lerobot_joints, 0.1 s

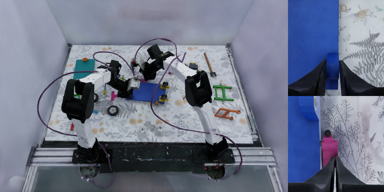R joints 31 139 121 -44 -29 -43, 448 35 47, 10 62 -78, 99 -14 1, 0. L joints -16 107 73 -47 45 79, 321 115 54, -9 -70 -70, -99 14 -1, 14. Camera -194 36 937, 50 1 -86, 0 -100 -1
{"right_j1.pos": 31.4, "right_j2.pos": 138.7, "right_j3.pos": 121.2, "right_j4.pos": -44.5, "right_j5.pos": -29.0, "right_j6.pos": -43.5, "right_grip.pos": 0, "left_j1.pos": -16.2, "left_j2.pos": 107.4, "left_j3.pos": 72.6, "left_j4.pos": -46.7, "left_j5.pos": 44.6, "left_j6.pos": 78.7, "left_grip.pos": 16}

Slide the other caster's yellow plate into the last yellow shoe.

{"right_j1.pos": 31.9, "right_j2.pos": 140.7, "right_j3.pos": 119.5, "right_j4.pos": -44.1, "right_j5.pos": -28.8, "right_j6.pos": -43.0, "right_grip.pos": 0, "left_j1.pos": -16.2, "left_j2.pos": 107.4, "left_j3.pos": 72.6, "left_j4.pos": -46.7, "left_j5.pos": 44.6, "left_j6.pos": 78.7, "left_grip.pos": 0}
